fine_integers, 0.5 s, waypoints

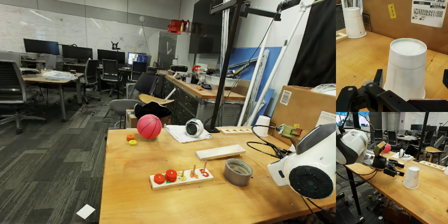R 475 -137 90, 56 -79 -24, -82 -57 0, 82. Camera 106 510 387, 91 -28 -32, -26 -96 11
47549,-13672,8986,18708,-9764,14623,8200

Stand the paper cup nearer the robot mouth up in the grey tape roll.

51075,-18277,7742,18706,-9733,14599,8200
